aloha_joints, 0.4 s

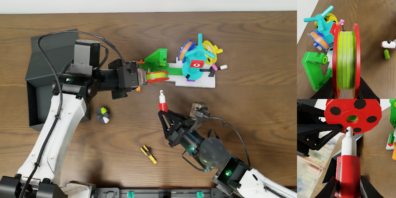R joints 53 60 17 35 11 52, 238 6 227, 74 65 -14, 35 -56 -75, 23. L joints -10 84 68 -37 50 66, 334 68 254, 27 -81 -52, -95 -13 -29, 21. Camera 42 40 915, 33 2 -94, 0 -100 -2
[-0.173, 1.470, 1.191, -0.644, 0.866, 1.147, 0.23, 0.924, 1.049, 0.304, 0.604, 0.193, 0.902, 0.25]

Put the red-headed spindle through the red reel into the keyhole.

[-0.213, 1.438, 1.159, -0.597, 0.914, 1.102, 0.00, 0.920, 1.051, 0.306, 0.606, 0.189, 0.904, 0.00]
